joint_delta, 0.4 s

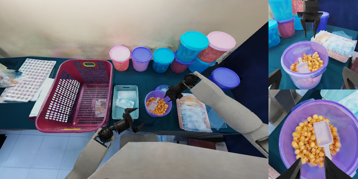R joints -14 -50 35 108 12 2 86, 401 -176 252, -27 43 -86, 81 58 4, 34. L joints -40 28 -14 -132 5 5 32, 271 25 324, 49 -85 -20, -87 -50 0, 89. Torso joints -94. Base. Head 0 63. Camera 160 59 893, 44 0 -90, 0 -100 0

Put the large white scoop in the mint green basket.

R386546680412563597499501 L500500500500500500500499 B500500500
